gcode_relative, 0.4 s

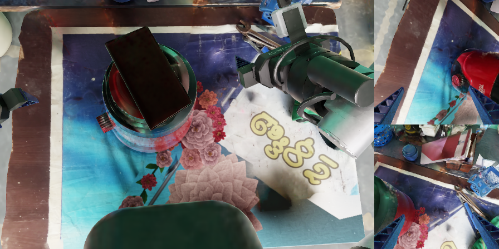R 422 -239 291, 66 23 -72, 32 -95 0, 103. L 361 246 186, 33 -35 -88, 32 -83 45, 103. Camera 148 -13 977, 20 -10 -98, -10 -99 8

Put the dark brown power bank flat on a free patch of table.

T1 G91 G1 X-2.7 Y14.4 Z12.0 A-0.7 B1.4 C0.4 S103.4
T2 G91 G1 X2.6 Y-11.4 Z2.0 A-4.2 B6.0 C3.6 S103.4
